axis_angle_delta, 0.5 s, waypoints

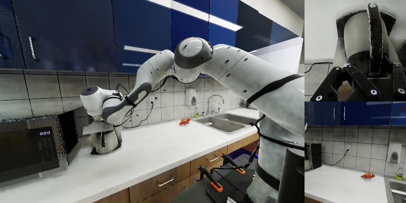R 596 546 173, 59 -4 -81, 6 100 -1, 62. Camera -56 454 437, 92 -38 -13, -39 -92 -4

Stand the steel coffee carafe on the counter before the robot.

position: 0.3 0.6 -0.6; rotation: 0.49 0.11 0.87 1.2; gripper: 6.2
